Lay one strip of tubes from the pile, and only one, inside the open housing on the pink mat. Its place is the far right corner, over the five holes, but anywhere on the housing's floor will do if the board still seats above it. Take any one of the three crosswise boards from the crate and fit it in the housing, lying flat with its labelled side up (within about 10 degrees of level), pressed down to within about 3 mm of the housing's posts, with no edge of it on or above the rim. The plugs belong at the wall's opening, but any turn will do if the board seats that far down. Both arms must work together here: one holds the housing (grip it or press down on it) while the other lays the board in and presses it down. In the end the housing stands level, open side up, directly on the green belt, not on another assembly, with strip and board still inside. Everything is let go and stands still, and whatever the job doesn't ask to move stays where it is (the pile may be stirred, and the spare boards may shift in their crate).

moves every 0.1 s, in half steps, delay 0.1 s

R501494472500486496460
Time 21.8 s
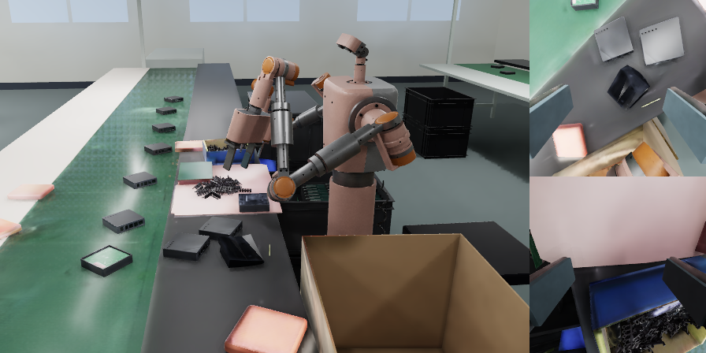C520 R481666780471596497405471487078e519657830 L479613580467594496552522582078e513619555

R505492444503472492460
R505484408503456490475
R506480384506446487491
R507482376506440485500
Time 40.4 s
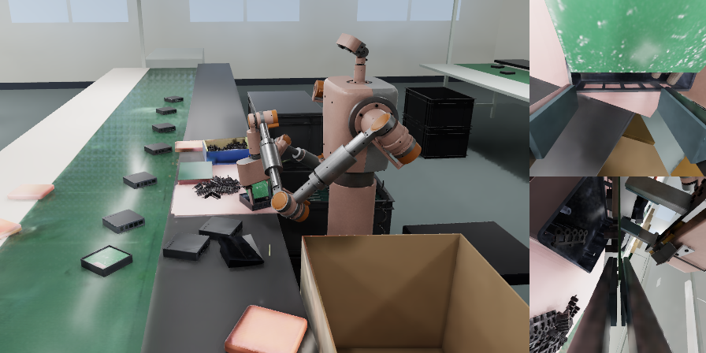C520 R493662683462527411522410463002e574689790 L497671657511599508586487550069e515645591

hold
R500506496
R501510494
R503510492
R505510493
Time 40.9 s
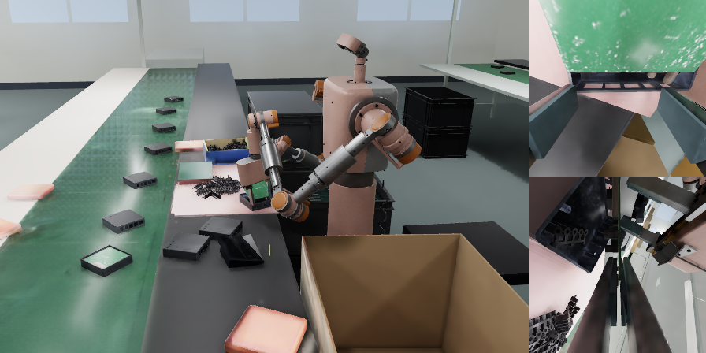C520 R492663682462527412522410463002e574689791 L497671657511599508586487550069e515645591

R507508491e494500515
R507508491e492500517
R507508493
R507508493
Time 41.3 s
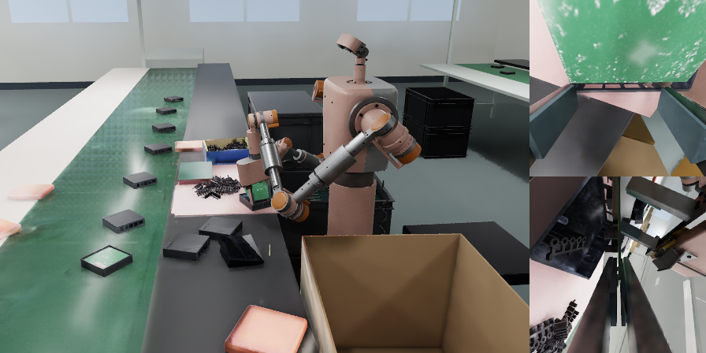C520 R493663680461525411523409464002e574689792 L497671657511599508586487550069e515645591

R505506495
R504506496
R502506498e493500509
R502506498e491500509
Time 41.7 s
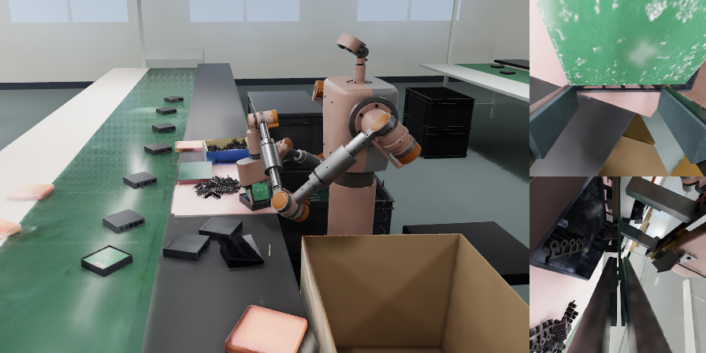C520 R493663680461525411523409464002e574689792 L497671657511599507586487550069e515645590

R504506498
R504504498
R502504498
R502504498
R504504498
R504504498
R504502500
R504502502
R506502503
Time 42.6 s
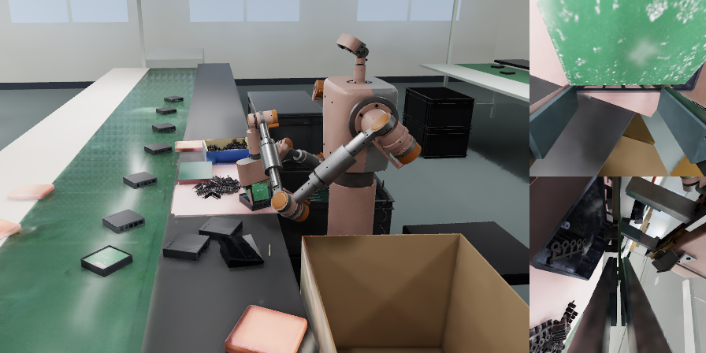C520 R494663680461525411523410464002e574689793 L497671657511599507586487550069e515645590

R506504503
R504504502
hold
hold
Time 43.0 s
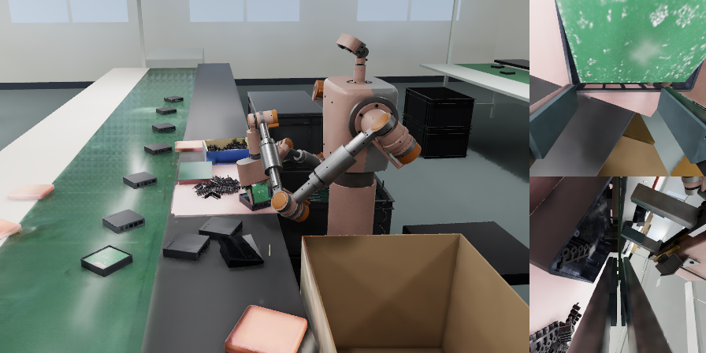C520 R494665680462527412522410463002e574689793 L497671657511599507586487550069e515645590

hold
R500498498
R500496496
R501496494
R503500494
R502500496
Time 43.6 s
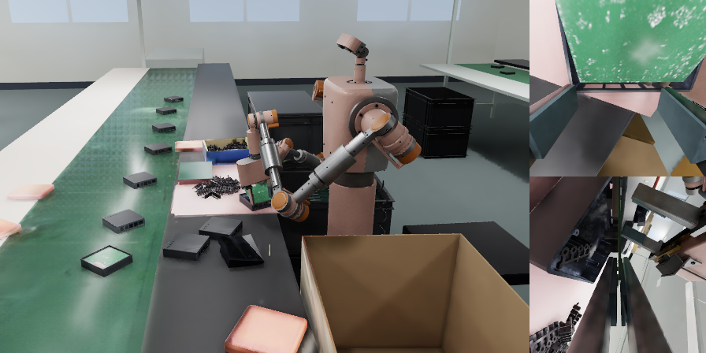C520 R495665680462527412522410463002e574689793 L497671657511599507586487550069e515645590

hold
hold
hold
R500500502519502508523
R498500502540504519523
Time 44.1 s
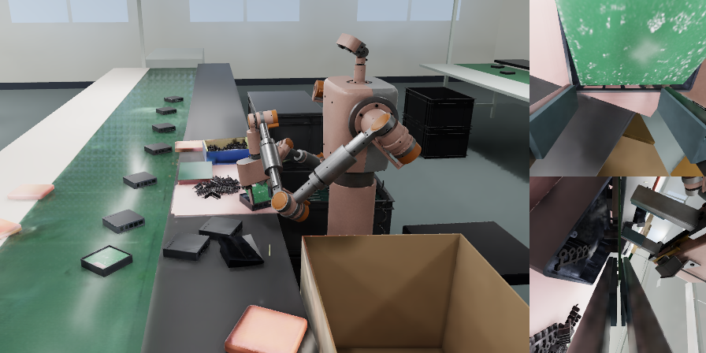C520 R495666680461531413523412458014e572689791 L497671657511599507586487550069e515645590

R493496507540502523509
R490500515534500520500
R488502519521500512500
R488500519507500505500
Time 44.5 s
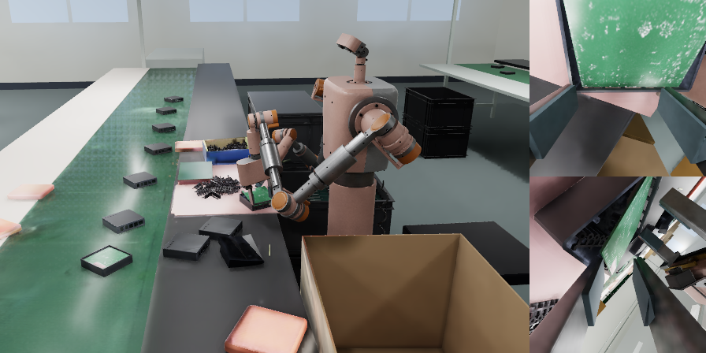C520 R493665682455545423533428438024e564689786 L497671657511599507586487550069e515645590

R490504497498500500476
R493510475494500497476
R498512462492500497495
R503512456492500497500
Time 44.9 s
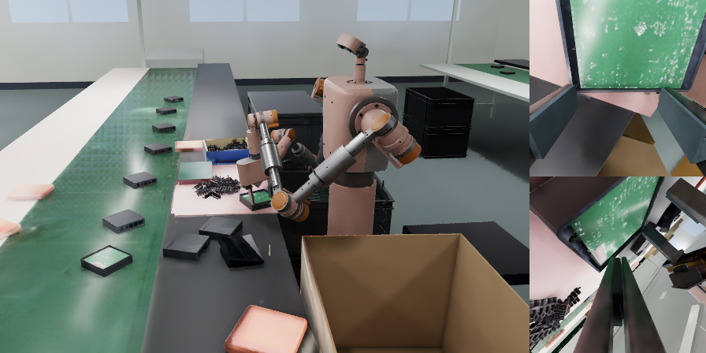C520 R492666679455543422532426441000e564689785 L497671657511599507586487550069e515645590

R505510460495500495500
R504510464495500495500
R502506480
R503504494
